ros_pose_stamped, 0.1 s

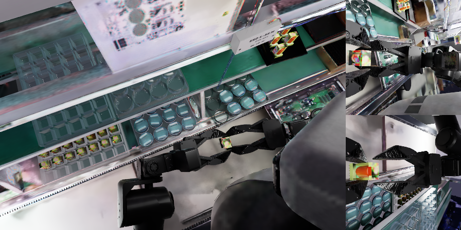R 198 -30 220, 22 84 -49, 97 -16 18, 31. L 194 -17 251, -7 -94 -33, -98 14 -17, 41. Camera 163 171 852, 28 -11 -95, -38 -93 0
right_pose: {position: {x: 0.1976, y: -0.0305, z: 0.2204}, orientation: {x: -0.627, y: -0.593, z: -0.430, w: 0.265}}
right_gripper: {position: 0.0307}
left_pose: {position: {x: 0.1941, y: -0.0168, z: 0.2511}, orientation: {x: 0.497, y: -0.646, z: 0.430, w: 0.388}}
left_gripper: {position: 0.0413}

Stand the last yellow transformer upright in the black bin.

right_pose: {position: {x: 0.1974, y: -0.0305, z: 0.2204}, orientation: {x: -0.627, y: -0.593, z: -0.430, w: 0.266}}
right_gripper: {position: 0.0175}
left_pose: {position: {x: 0.1932, y: -0.0116, z: 0.2570}, orientation: {x: 0.498, y: -0.647, z: 0.428, w: 0.388}}
left_gripper: {position: 0.0416}
